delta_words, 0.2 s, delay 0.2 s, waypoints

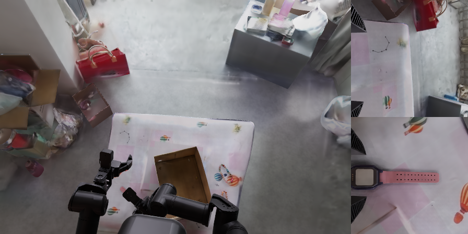R -153 1362 191, -26 94 20, 62 0 78, 61. L -243 1197 413, 19 58 79, 98 -2 -22, 94. Camera 1401, 1 89 45, 100 -1 0

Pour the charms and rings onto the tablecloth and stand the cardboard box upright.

R left 1 up 18 away 4 tipaway 0 open 1
